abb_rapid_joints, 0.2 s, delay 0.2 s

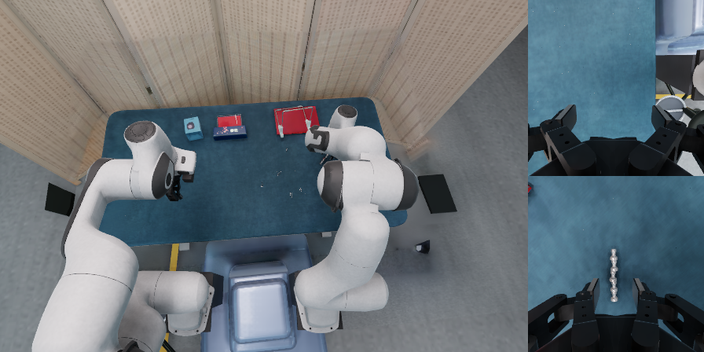R joints -3 28 -6 -119 4 147 -17, 582 -346 56, 0 -2 -100, -64 -77 1, 38. L joints -1 -40 0 -153 -1 113 46, 334 242 312, -1 -1 -100, -100 3 1, 85. Camera 5 -21 1149, 39 -2 -92, -2 -100 2
T_ROB_R: MoveAbsJ [-2.6,28.3,-6.3,-118.7,3.6,146.9,-16.6], vmax, fine, tool0;
T_ROB_R: g_MoveTo 38.5;
T_ROB_L: MoveAbsJ [-0.7,-39.6,-0.2,-152.7,-0.6,112.7,45.8], vmax, fine, tool0;
T_ROB_L: g_MoveTo 85.0;

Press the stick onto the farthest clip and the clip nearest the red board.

T_ROB_R: MoveAbsJ [-3.8,29.1,-5.4,-118.1,4.7,147.0,-18.0], vmax, fine, tool0;
